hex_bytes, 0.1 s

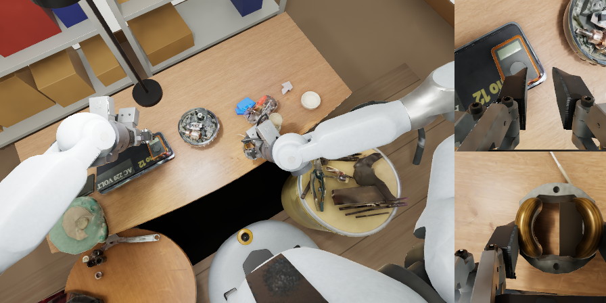R 81 857 276, -25 91 34, 80 0 59, 58. L -251 713 261, 11 93 35, 99 -13 5, 23. Camera 1049, -1 96 29, 100 1 0

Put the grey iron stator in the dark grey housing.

800800800800800800D58800800800800800800C56
